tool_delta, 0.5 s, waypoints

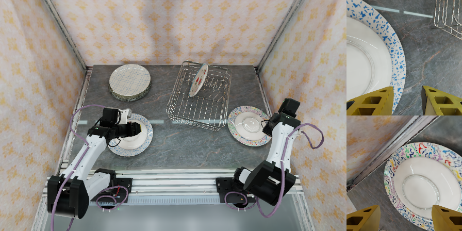R 486 806 398, 34 87 37, -50 50 -71, 48. L -165 853 397, 55 73 41, 82 -56 -10, 26. Camera 971, 1 87 49, 100 -2 0

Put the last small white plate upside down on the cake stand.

R504513493496502491501 L590625575510529550501
